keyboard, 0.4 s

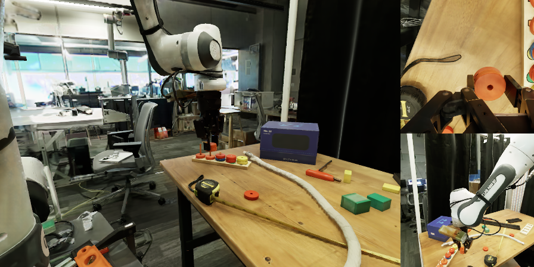R 29 182 648, 1 100 -2, 59 1 81, 36. Camera 276, -1 21 98, 100 2 0

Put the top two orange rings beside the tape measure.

> f13 s42 e4 x36
